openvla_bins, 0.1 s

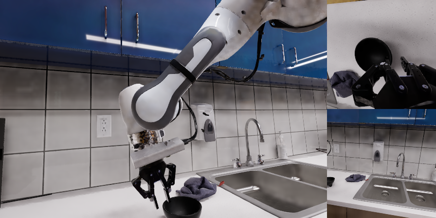R -4 270 468, 28 96 0, -89 26 -37, 35. Camera 318, -3 -100 9

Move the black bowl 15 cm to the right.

129 134 130 129 128 126 139
